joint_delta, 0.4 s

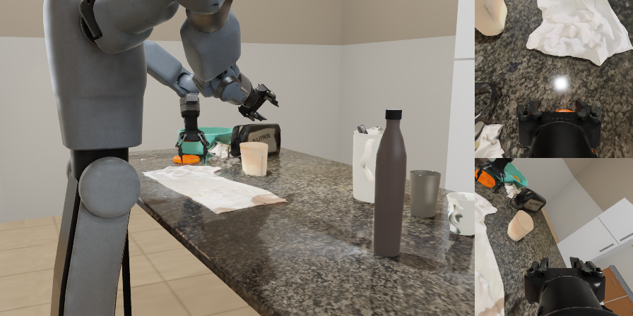R joints -122 -12 62 140 30 -16 24, 438 -109 228, 78 52 -34, 56 -36 74, 44. L joints 127 28 -58 -76 -33 -23 58, 415 418 7, -8 -34 -94, -97 25 -1, 81. Camera -231 -1257 331, 44 88 -17, 90 -44 0

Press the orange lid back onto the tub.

R500500500500500500500501 L448470507544492464580522
